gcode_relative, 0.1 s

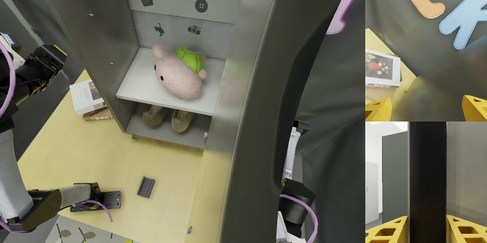R -160 -94 485, -4 91 42, 100 4 2, 30. L 278 282 509, 92 -11 -38, 17 -76 62, 63. Camera -153 -39 889, 50 -3 -86, -7 -100 0

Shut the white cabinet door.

T1 G91 G1 X0.0 Y0.0 Z0.0 A0.0 B0.0 C0.0 S0.0
T2 G91 G1 X0.0 Y0.0 Z0.0 A0.0 B0.0 C0.0 S63.2
